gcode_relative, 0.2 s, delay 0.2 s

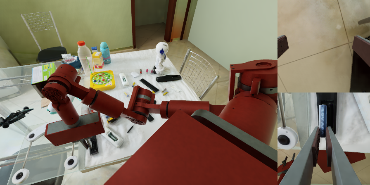R 403 -57 60, 1 0 -100, -46 -89 -1, 8. L 196 435 -409, 25 0 -97, 0 -100 0, 94. Base. Head -46 45. Camera 95 -42 585, 51 -50 -70, -71 -71 -1

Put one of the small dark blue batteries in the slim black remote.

T1 G91 G1 X-0.8 Y-0.2 Z-1.2 A0.0 B0.1 C0.1 S0.0
